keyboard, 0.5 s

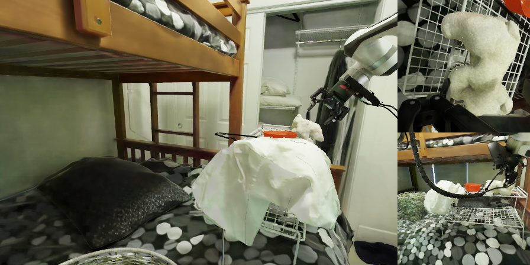R 488 120 870, -61 79 9, -78 -61 12, 88. Camera 578, 0 21 98, 100 -1 0

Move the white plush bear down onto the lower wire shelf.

> a31 f25 w2 e2
